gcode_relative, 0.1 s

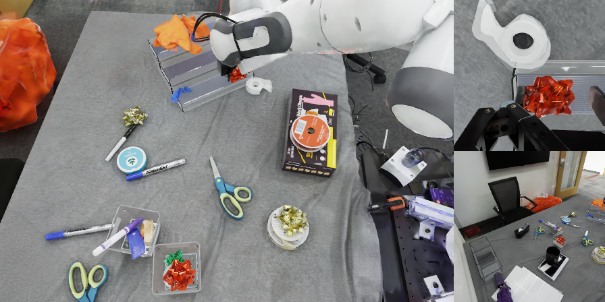R 548 -501 41, 6 -10 -99, 84 54 0, 71. Camera 539 137 742, 3 -46 -89, -100 -7 0

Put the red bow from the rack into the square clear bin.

G91 G1 X0.0 Y0.0 Z0.0 A0.0 B0.0 C0.0 S71.2
